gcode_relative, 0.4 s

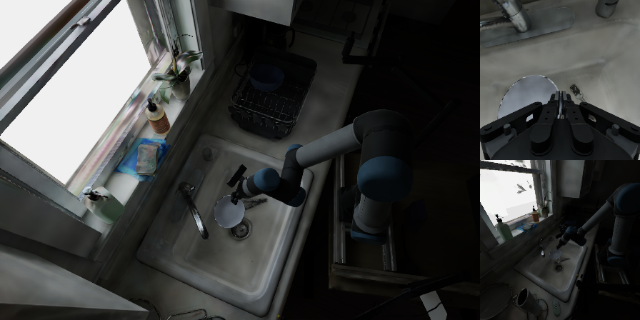R 521 10 64, 42 -13 -90, -49 -87 -10, 4. Camera 450 453 1249, 5 -45 -89, -100 -6 -2

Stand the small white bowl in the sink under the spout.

G91 G1 X49.0 Y63.6 Z-71.3 A3.5 B-1.3 C18.0 S0.5
